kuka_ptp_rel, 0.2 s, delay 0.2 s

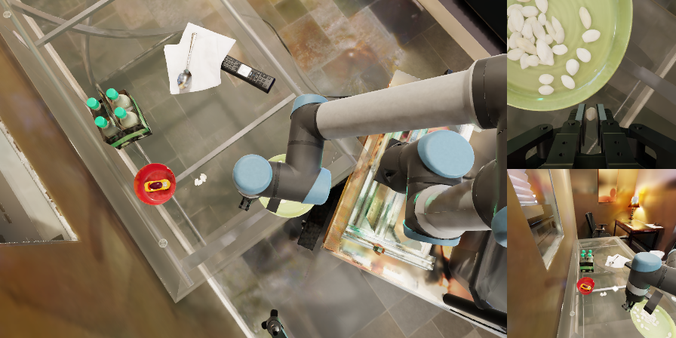R joints -164 -79 129 -140 -90 -167, 377 247 57, 0 0 -100, -5 100 0, 10. Camera 335 338 975, 7 -15 -99, -91 -42 0

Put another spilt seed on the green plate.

PTP_REL {A1 0.31, A2 -2.95, A3 4.79, A4 -1.84, A5 0.00, A6 0.31}
GRIP(10.2)
